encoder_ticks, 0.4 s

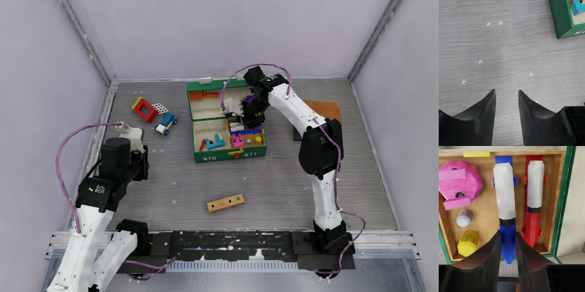R joints 26 126 116 -67 -20 -69, 415 -78 116, 5 40 -91, 99 9 10, 16. L joints -11 38 49 -50 -5 -4, 207 275 209, 75 -6 -66, -9 -100 -1, 24. Camera -159 17 955, 50 2 -87, 0 -100 -2
2343,3483,3370,1291,1825,1267,16,1918,2481,2601,1474,1992,2003,24

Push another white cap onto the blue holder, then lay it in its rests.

2337,3460,3287,1369,1802,1267,0,1924,2478,2603,1474,2000,2007,23
